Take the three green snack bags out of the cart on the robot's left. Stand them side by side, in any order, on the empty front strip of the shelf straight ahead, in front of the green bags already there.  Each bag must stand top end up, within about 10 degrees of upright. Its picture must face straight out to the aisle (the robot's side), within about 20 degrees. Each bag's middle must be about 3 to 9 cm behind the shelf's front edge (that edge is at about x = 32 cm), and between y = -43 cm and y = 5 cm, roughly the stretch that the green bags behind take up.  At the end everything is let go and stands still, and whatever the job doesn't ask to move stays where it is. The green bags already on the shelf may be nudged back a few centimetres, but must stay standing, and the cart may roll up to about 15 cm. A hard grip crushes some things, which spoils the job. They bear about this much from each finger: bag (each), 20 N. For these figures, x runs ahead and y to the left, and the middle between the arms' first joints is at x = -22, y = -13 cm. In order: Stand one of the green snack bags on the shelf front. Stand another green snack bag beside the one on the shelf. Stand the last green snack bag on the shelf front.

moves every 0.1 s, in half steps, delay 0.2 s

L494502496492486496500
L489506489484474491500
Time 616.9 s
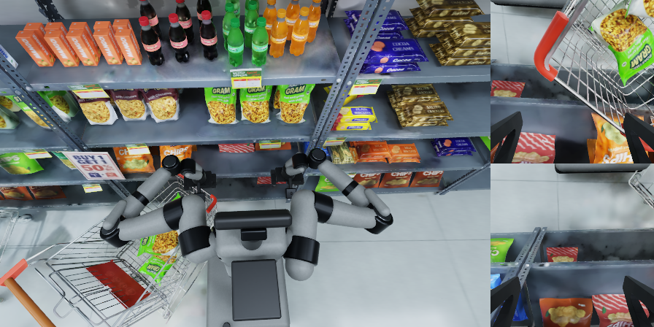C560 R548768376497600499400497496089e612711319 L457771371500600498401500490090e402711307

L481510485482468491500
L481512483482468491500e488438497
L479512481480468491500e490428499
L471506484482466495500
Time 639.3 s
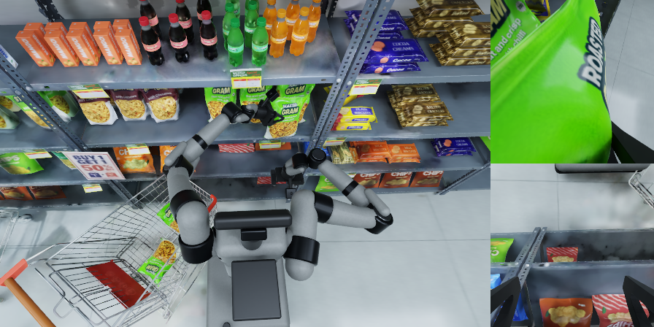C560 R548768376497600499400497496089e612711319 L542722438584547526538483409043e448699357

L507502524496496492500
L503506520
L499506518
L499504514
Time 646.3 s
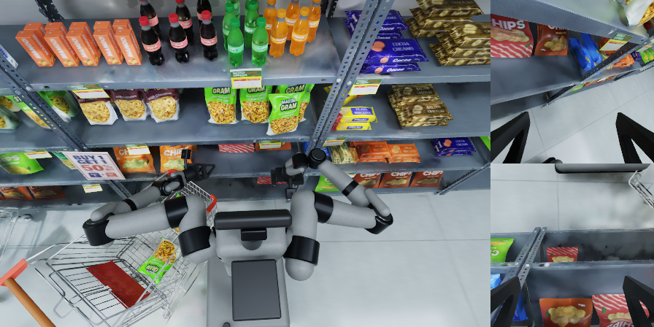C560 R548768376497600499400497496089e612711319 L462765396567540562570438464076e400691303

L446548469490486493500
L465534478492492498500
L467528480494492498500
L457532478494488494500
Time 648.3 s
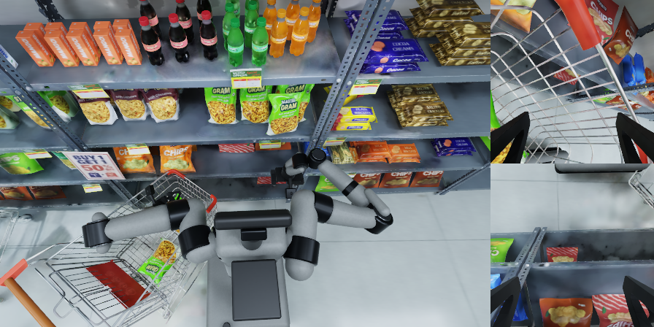C560 R548768376497600499400497496089e612711319 L420798373543550575568427510076e400692300

L450546465492482494500
L475534475494490496500
L479532477494488496500
L467540472492484494500
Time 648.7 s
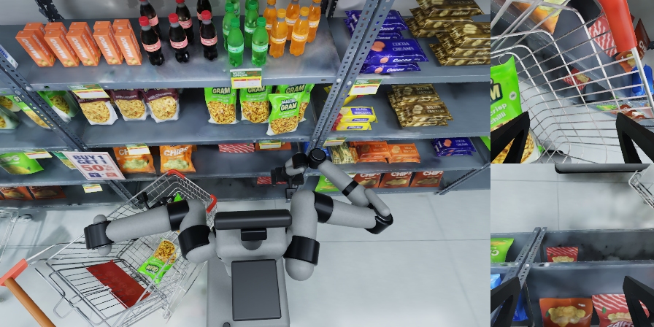C560 R548768376497600499400497496089e612711319 L412804368536552578566427519076e400695299

L454550464492480494500
L477532475496488494500
L483532481496488494500
L469542478494482496500
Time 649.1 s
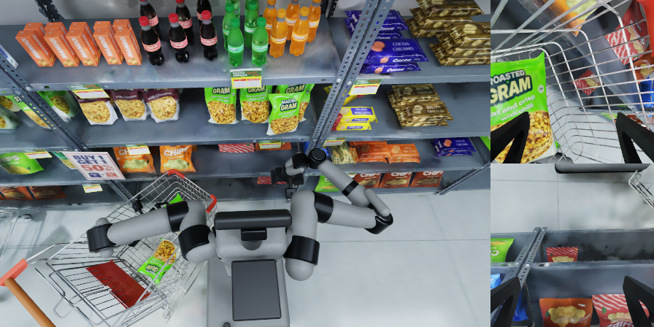C560 R548768376497600499400497496089e612711319 L404811363528555578561427529076e400699298

L457552472492478496500
L479534481496488496500
L487540489496486496500
L480550493496482496500
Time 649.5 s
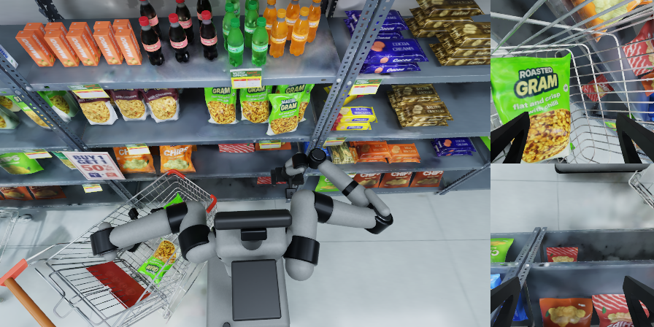C560 R548768376497600499400497496089e612711319 L398819358521558579556427539076e401705297

L480554491496480498500
L491548485494484498500
L502538498498490498500
L504530508
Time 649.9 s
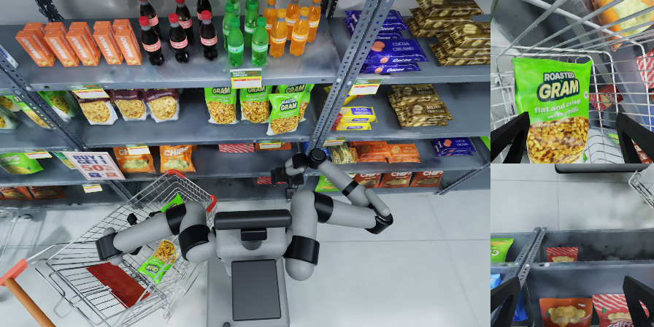C560 R548768376497600499400497496089e612711319 L394828356513560579551428547076e402713295

L508524508
L510522503
L508520502
L506516504
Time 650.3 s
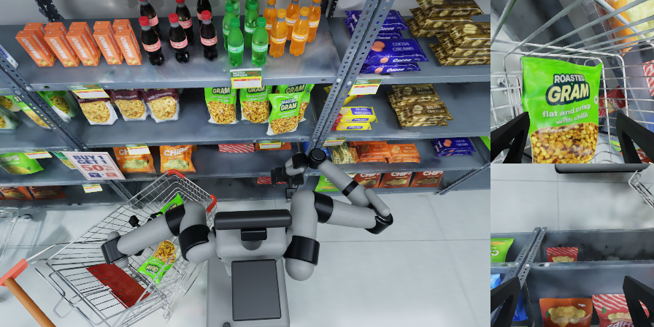C560 R548768376497600499400497496089e612711319 L394832357511560579549427548076e403718294

L506512504
L506512502
L506512502
L506512504
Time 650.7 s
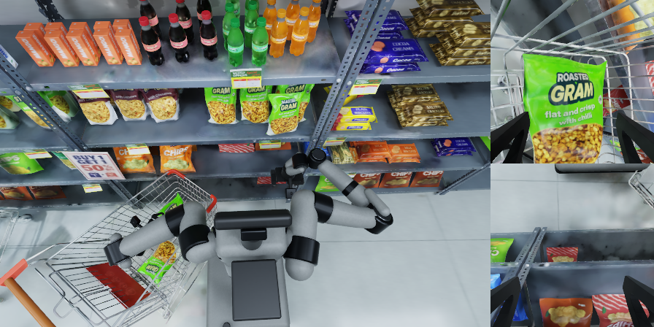C560 R548768376497600499400497496089e612711319 L395835358511560579549427548076e404721294

L506510502
L504506502
hold
hold
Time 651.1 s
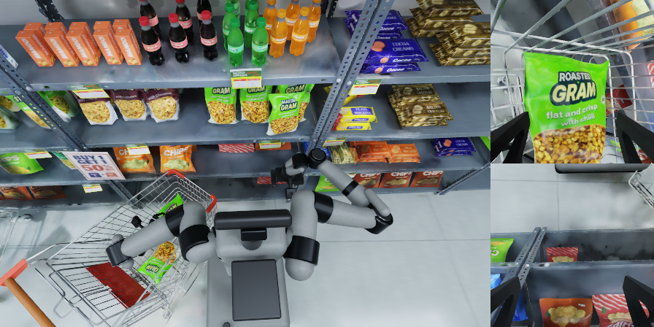C560 R548768376497600499400497496089e612711319 L395836358511560579549427548076e406724293

hold
L500532504502494498500
L500560508502486496500
L512552505502486494500
L522552501502490492500
L508550508506492494500
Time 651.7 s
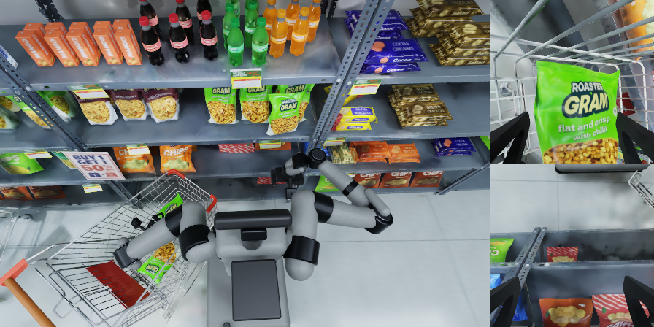C560 R548768376497600499400497496089e612711319 L394844359506559581545426551076e410732293

L504534508506494496500e536550500
L521522517511498491500e536544506
L519524515515500487500
L521516517515500487500
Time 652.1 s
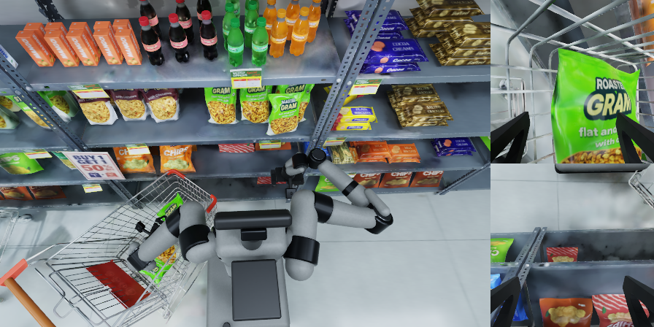C560 R548768376497600499400497496089e612711319 L395851361505556583541423550076e417742294

L529504524513500489500
L533500524513500489500
L527502513506500492500
L522502509502502494500
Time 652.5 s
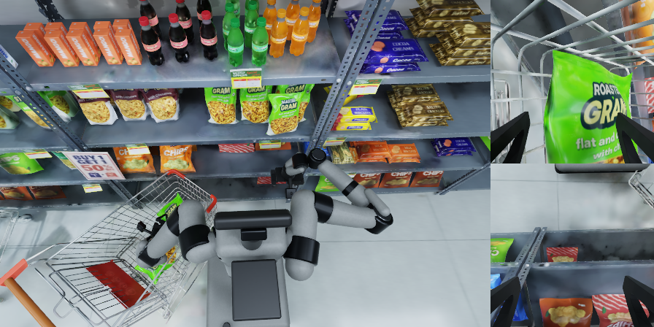C560 R548768376497600499400497496089e612711319 L396852364508548587535417542076e422747298

L516500509
L516500509
L516500509502500498500
L514500509
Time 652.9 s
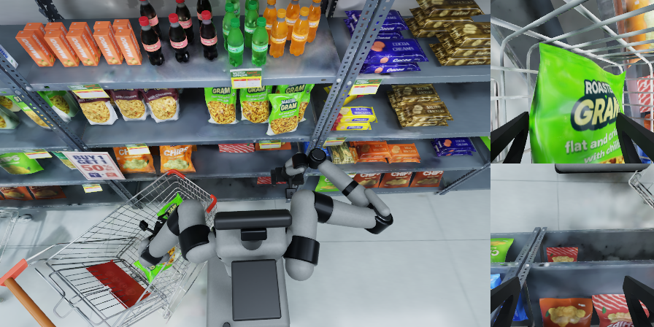C560 R548768376497600499400497496089e612711319 L398852366509547588534416541076e423747299

L510500505502500498500
L510500505
L508500504
L506500502
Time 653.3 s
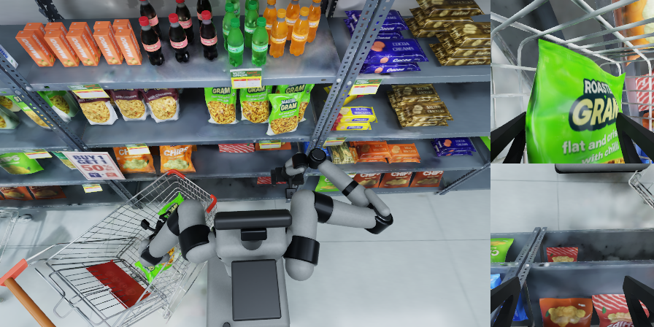C560 R548768376497600499400497496089e612711319 L400852367510546588534415541076e423748299

L504500500
L504500502
L504500502
L504498502
L504498502
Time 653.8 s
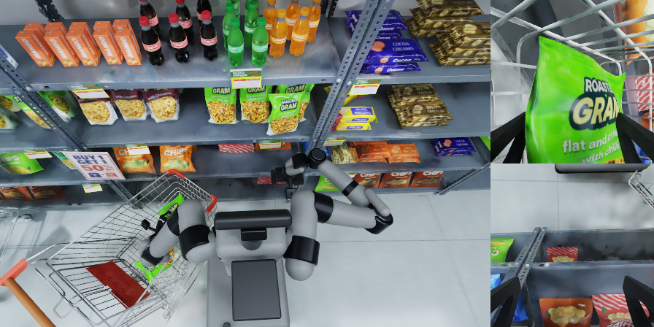C560 R548768376497600499400497496089e612711319 L400853367510546588533415541076e423748299

hold
hold
hold
L498500498500500500495
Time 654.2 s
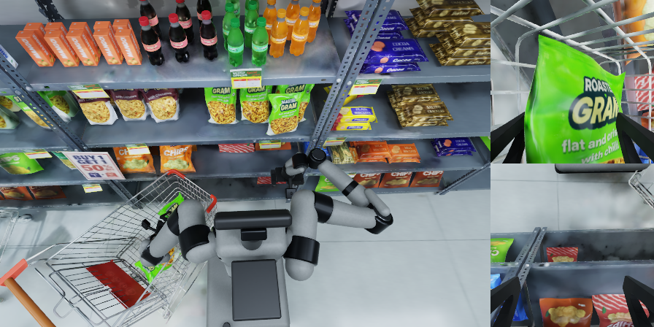C560 R548768376497600499400497496089e612711319 L400852367510546588533415541076e423748299

L496500496500500500495
L494498494500500500492
L492496494502500500492
L492492494502500500492
L492490494500500500492
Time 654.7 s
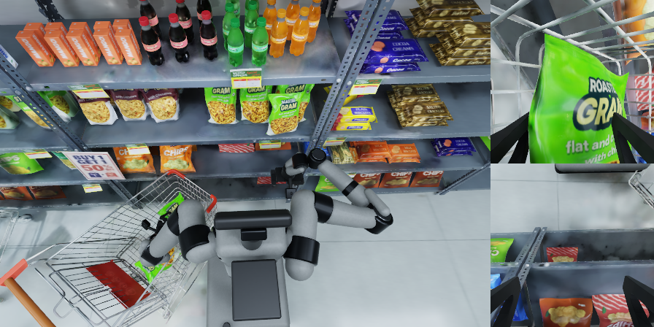C560 R548768376497600499400497496089e612711319 L400852366510546588533415540065e423747298

L492476494494500506492
L492462494487500509492
L490458491483504511492
L486460495481504515492
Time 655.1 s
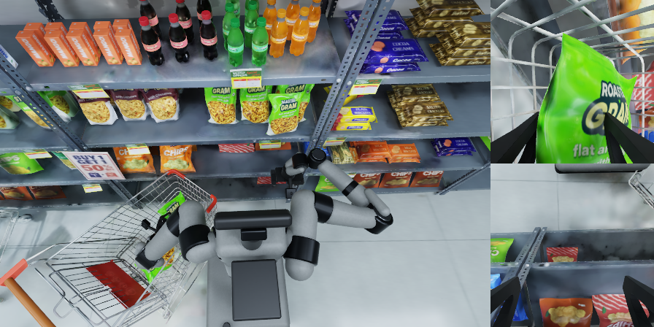C560 R548768376497600499400497496089e612711319 L402848365510549587534416543053e418742295

L488462499481504517492
L492462500481504515492e466448490
L492462502479504515492e470450494
L494464500477504517492
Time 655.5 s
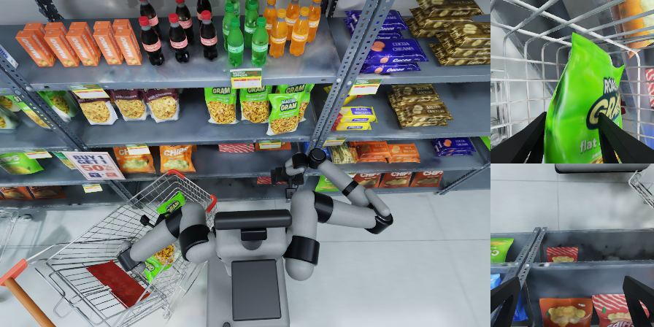C560 R548768376497600499400497496089e612711319 L402841365508561579542426553041e409730292

L492466500477504519492
L492466502477504517492
L497466510473506521492
L501466514471506523492
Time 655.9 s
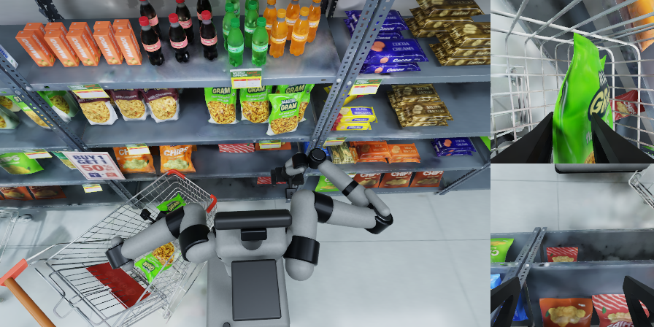C560 R548768376497600499400497496089e612711319 L404835364503574567551441563030e404722293

L499474516485504515492
L493488510498502506492
L490498499500502504492
L490500497498500502492
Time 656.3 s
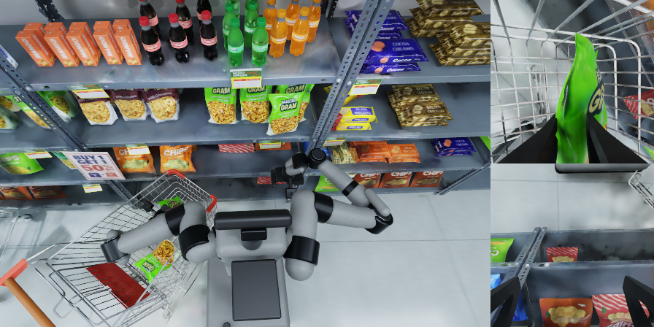C560 R548768376497600499400497496089e612711319 L405830367498582558557454568021e403717296

L490500497498500502492
L490500497500500502494
L492500498500500502495
L494500500500500502495
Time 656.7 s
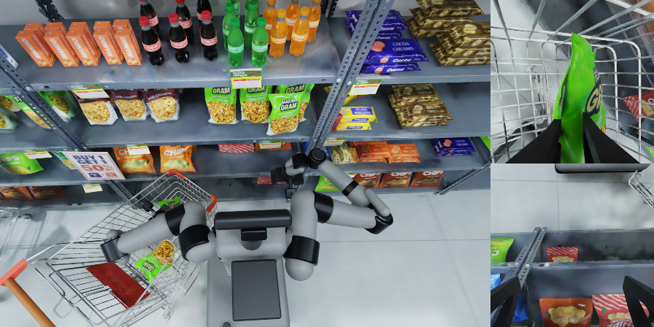C560 R548768376497600499400497496089e612711319 L405830367497582558557454568017e403717296

L496500500500500502506
hold
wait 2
L515492521500500500535
L528486536500500500535
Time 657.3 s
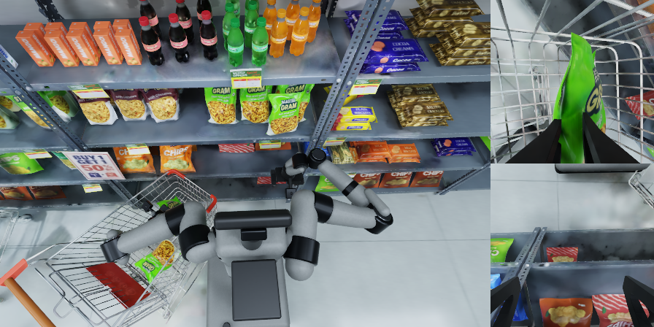C560 R548768376497600499400497496089e612711319 L404830366497582557558454568017e403717296

L536484540502500498521
L538498532501504490500
L533512520497506486500
L527514515497506488500
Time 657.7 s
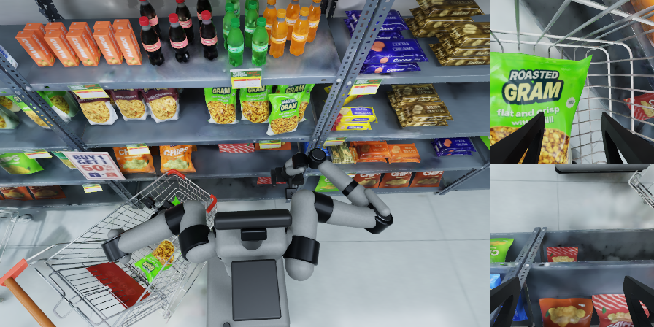C560 R548768376497600499400497496089e612711319 L409829371498583556558455568050e403719297

L521506515500504492500
L517506513500504492500
L515508511501504490500e505504512
L515506511500504492500e505504514
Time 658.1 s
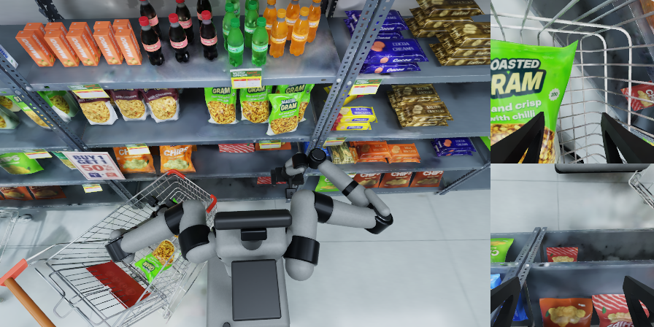C560 R548768376497600499400497496089e612711319 L411832371505585553558454568050e405721298

L519504511500504492500
L520506509500502492500
L518510503500502492500
L518510505500502492500
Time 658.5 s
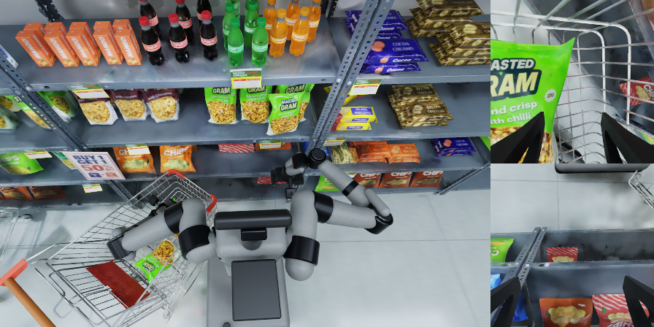C560 R548768376497600499400497496089e612711319 L412833373508585553557453567050e405722299

L518506505500502492500
L514500509
L509496513
L507496510
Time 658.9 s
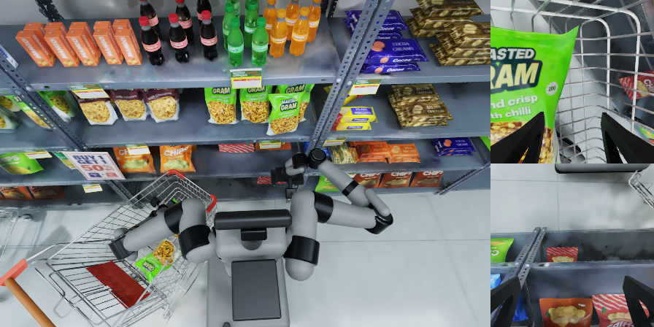C560 R548768376497600499400497496089e612711319 L414835372512585551556452567050e406723299

L509496511
L510496509
L508498506
L504498504
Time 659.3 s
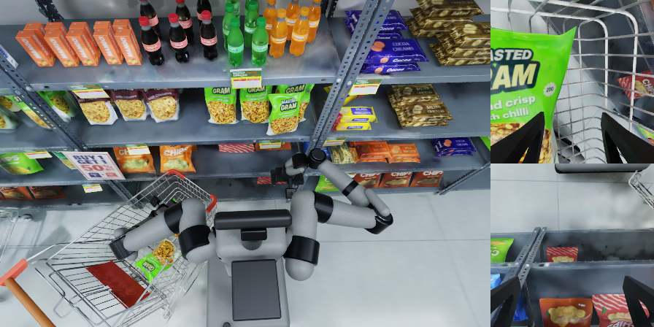C560 R548768376497600499400497496089e612711319 L414835372512585552556451567050e406723299

L504498502
hold
hold
L479492481506500500529
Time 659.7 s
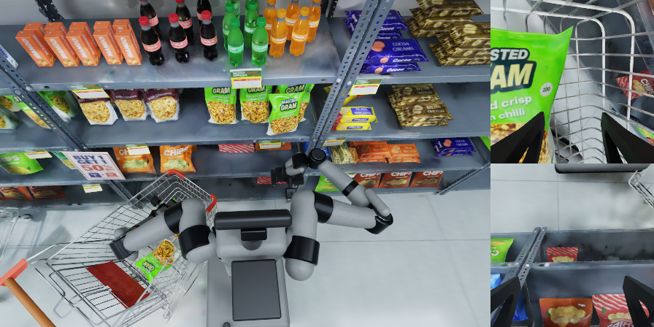C560 R548768376497600499400497496089e612711319 L414835373512584552556451566050e406723299

L460484460510500499529
L452492453506498502515
L451494449506498502500
L457486450510498499500
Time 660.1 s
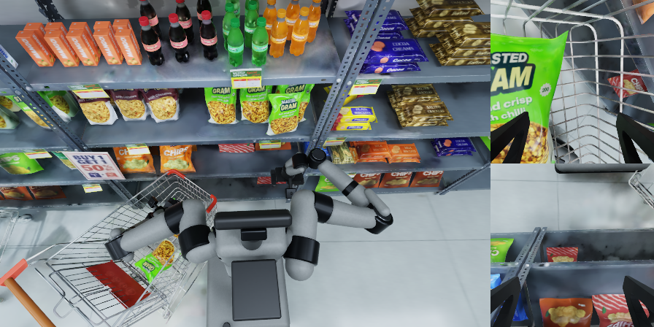C560 R548768376497600499400497496089e612711319 L409832369513581557556446563078e404718298

L459494448
L455500446504500500500
L453502445512498499500
L455508448
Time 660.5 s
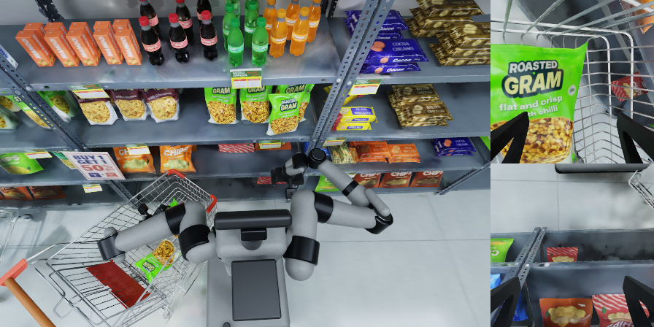C560 R548768376497600499400497496089e612711319 L403829364516575564554439557078e402713296

L461508448502498500500
L466500458508500498500
L456502454506498502500
L472506460
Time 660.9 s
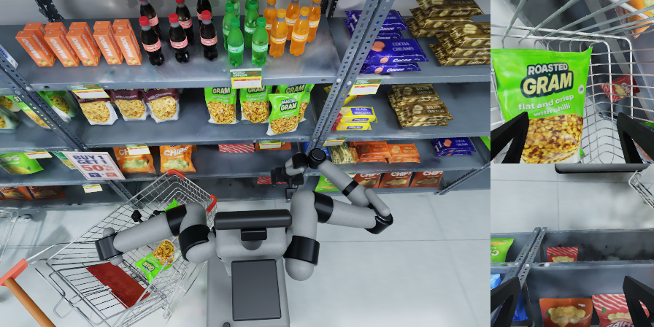C560 R548768376497600499400497496089e612711319 L395829356516570570554435553078e401711295

L493518482
L498524496
L504528500
L508526496
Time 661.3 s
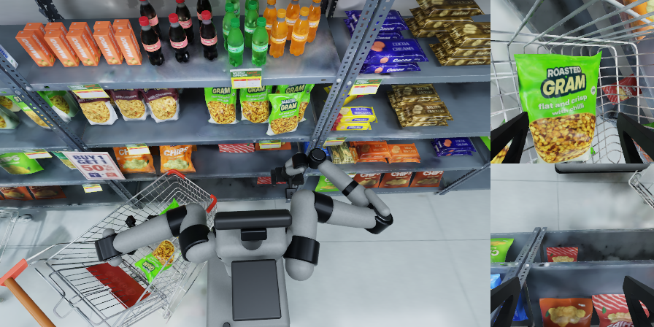C560 R548768376497600499400497496089e612711319 L391831353514569571554434553078e401712294

L504522492
L500518494
L500516496
L502514496
